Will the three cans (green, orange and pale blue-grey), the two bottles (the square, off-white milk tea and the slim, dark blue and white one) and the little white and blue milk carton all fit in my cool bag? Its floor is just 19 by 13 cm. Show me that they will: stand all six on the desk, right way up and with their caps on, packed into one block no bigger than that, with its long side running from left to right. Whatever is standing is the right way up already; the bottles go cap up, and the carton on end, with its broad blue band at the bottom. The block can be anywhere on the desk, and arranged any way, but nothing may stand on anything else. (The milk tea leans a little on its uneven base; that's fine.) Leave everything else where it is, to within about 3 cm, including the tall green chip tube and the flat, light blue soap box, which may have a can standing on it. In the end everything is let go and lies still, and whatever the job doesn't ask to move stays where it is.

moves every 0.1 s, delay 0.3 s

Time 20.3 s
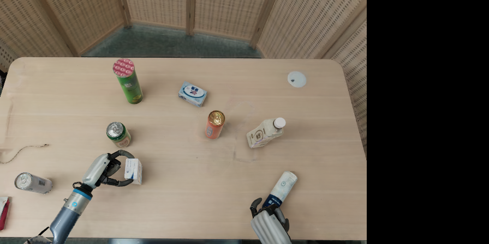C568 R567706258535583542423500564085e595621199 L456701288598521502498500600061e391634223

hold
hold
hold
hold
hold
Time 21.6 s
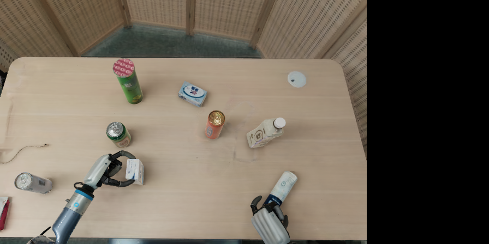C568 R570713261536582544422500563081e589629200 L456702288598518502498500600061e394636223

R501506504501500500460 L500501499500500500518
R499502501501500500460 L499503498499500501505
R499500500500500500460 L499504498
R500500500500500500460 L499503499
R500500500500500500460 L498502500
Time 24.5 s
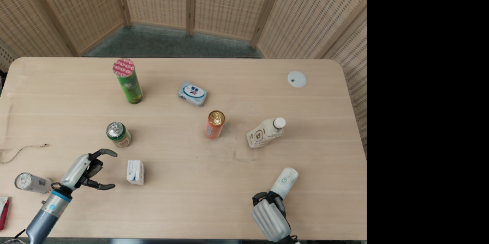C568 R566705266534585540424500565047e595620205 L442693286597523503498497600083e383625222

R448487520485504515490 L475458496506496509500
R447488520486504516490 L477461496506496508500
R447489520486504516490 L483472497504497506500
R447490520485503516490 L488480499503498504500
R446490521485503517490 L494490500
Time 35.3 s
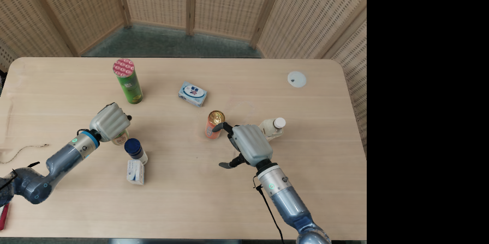C568 R523667298419559499482477596085e594621202 L441689321481597517570501571065e402592254

hold
R501501508500500495500 L511500505500501500490
R503501516499501489500 L522500509500502500490
R503501526498501484500 L539501513499503500490
R504502532497501479500 L547503515498503501490
R505501536497501477500 L553506509499501500490
R506501537498501476500 L554509502501498498490
R505503537499500476500 L549513481500496497490
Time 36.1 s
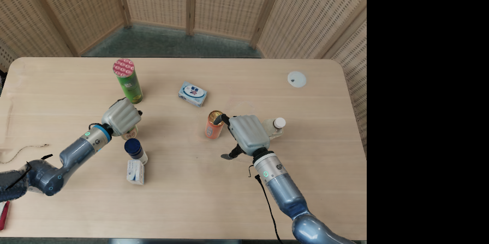C568 R525669306433574499479482596085e594609218 L452688326482597518572501569065e408593257

R504505537499499476500 L542512467501496498490
R501515532499498479500 L525512460499497499490
R498524526499498483500 L513510460498500501490
R495529511499499491500 L501509468
R493525503499500497500 L497511472
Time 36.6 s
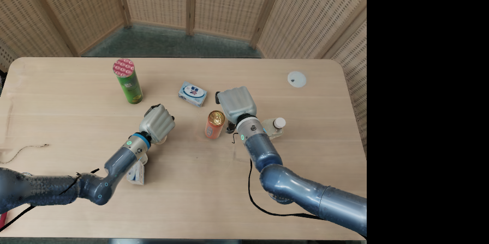C568 R529671325471596497475496597085e578591244 L476692319483596520570498571065e425599260

R497515499e491507504 L494512478
R498504500 L494510482
L495509487
L496510491
L498508494
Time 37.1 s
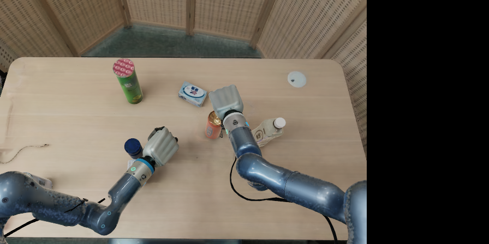C568 R527682329482598495473501596085e568595251 L477697305482597519570499571065e427603259

L498504498
L498502499
L498502499
L499502499
L499502499
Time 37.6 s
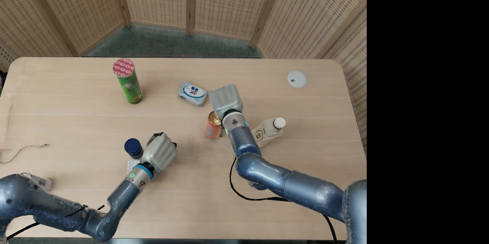C568 R527682330483598495473500596085e567595251 L476699302482597519570499571065e427606259

L499502499
L499502499
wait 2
R499508499 L499502498
R498516499 L499502498
R496521497500499500491 L499502498499500500521
R496521497500499500491 L499502498499500500521
R497518497 L499502498499500500517
R497516498 L500500499500500500506
R498509499500500500460 L504494495
R498504498500500500460 L508488492
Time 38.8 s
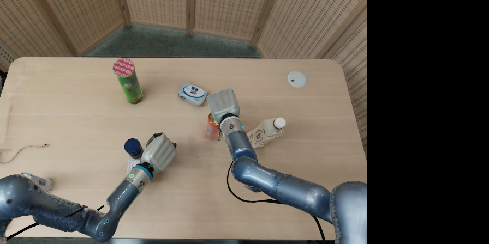C568 R526689330483598496473500596082e566601251 L476699302482596519570499571073e427606259

R499501499500500500460 L513481490
R499501499500500500460 L514477490
R499501499499500500460 L513481492
L510485494
R499494499 L505491497
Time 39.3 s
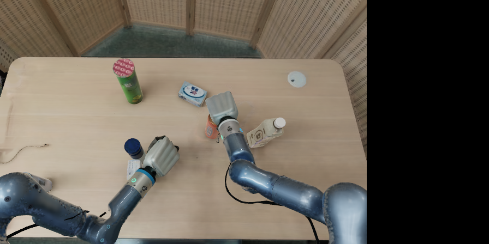C568 R526692329483598496473499596056e565604251 L479695297481596518570500571074e428604259

R499487499 L503496500
R500478501 L501498502
R501472503 L501498501
R501476504 L501498501
R501481504 L501498502
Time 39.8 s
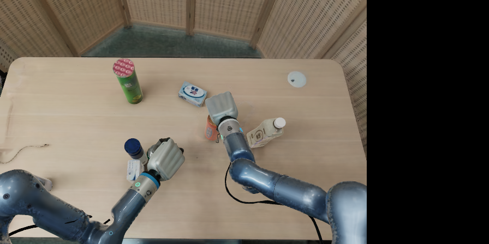C568 R525689328483598494473502596056e565601251 L482691295481597518570500571074e430601260

R500489503 L501498501
R500494503
R500497502
R500497502
R500497502
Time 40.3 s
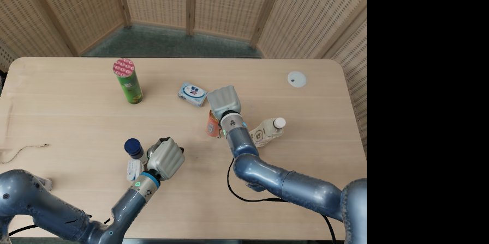C568 R526682329483598494473501596056e566594252 L482690295482597519570500571074e430601260

R500497502
R500497502
R500498501
hold
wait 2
R496500490501495498490 L493490499500498500508
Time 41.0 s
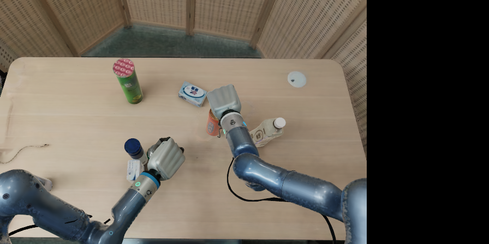C568 R526681329483598495473501596056e567594251 L482690295482597519570500571074e430600260

R492500479502490497490 L486480497501495501508
R486503464502484497490 L473470498502491501506
R484503455502480496490 L464465497501488500500
R478504451502477498490 L454467501500485497500
R475504452502476499490 L448474502498483495500
R469506456499477503490 L443486505496481492500
R463507461497478506490 L442495507496481488500
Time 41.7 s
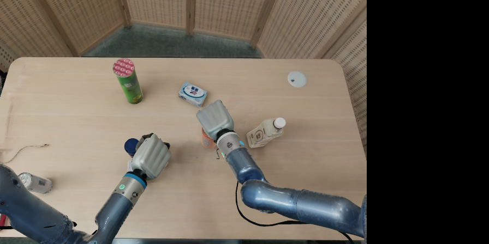C568 R518681314489599495449499586056e574594248 L470677294479596517560499580079e424593260

R459507465496477504490e504512495 L441503505496481487500
R457507466496477503490e499514498 L441508502495481486500
R457505467498476500490 L441509496496482487500
R457505467499476498490 L439507492497482489500
R460507475500480497490 L441506487498482489500
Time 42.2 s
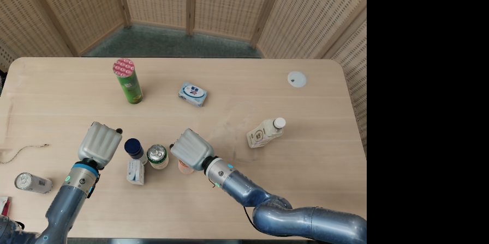C568 R500684293486598487419496558056e580600242 L442672297496600506529496596079e402585254

R462508484501484497490 L442506484498482489500
R469509498501491499490 L443506480499483490500
R474510508501495500490e466492522 L443505479500483491500
R482510512e468485522 L443504477500483491500
R487507512503496499490 L444504476500483491500e484489470
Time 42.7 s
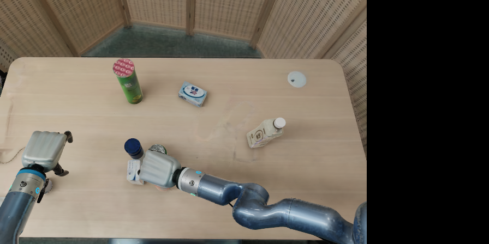C568 R480687281495598482404500528056e574607245 L412674292518598505495496600079e382582239

R492508508 L444504474500483492500
R494509505 L445504473501483493500
R496506501e496506500 L455515477501485494500
R498502499 L466526482501487494500
L487528490500493496500
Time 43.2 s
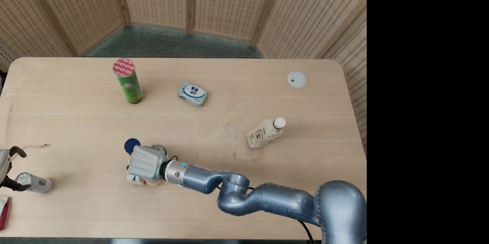C568 R472691287495598482403500525056e562604252 L384675281533593515463498593079e372579223

L500526497
L504514501
L501505500
hold
hold
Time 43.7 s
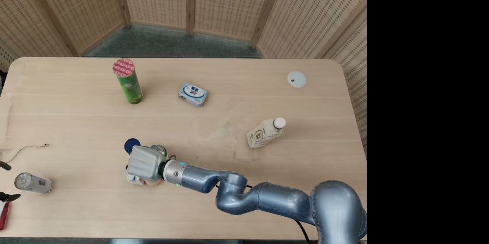C568 R472692287495598483403500524056e561605252 L374686276536591521450500587080e369587218

hold
hold
R500501500500500500522 L503508502
R500501500500500500522 L506515503
R500500499500500500517 L508518504500499499491
R500501499500500499506 L507517504500499499491
